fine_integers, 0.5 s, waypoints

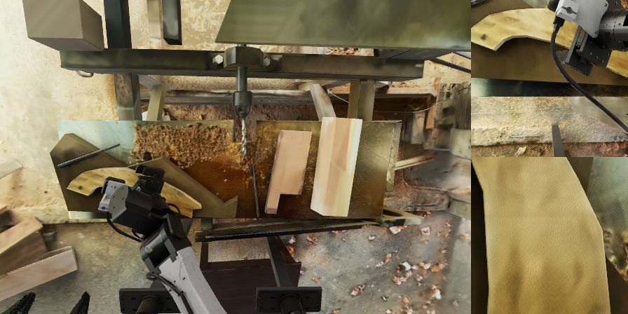R 405 228 49, 19 60 -77, 94 -35 -4, 94. L 275 261 311, 43 0 -90, 0 -100 0, 94. Camera 579 -41 637, -17 -1 -99, 0 -100 1
40471,22767,4857,-21655,-14826,-7421,9400,27529,26059,31093,30599,-67,6995,9400

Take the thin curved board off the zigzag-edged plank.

40767,23076,5550,-21472,-14825,-7722,5370,27527,26057,31095,30598,-67,6995,9400
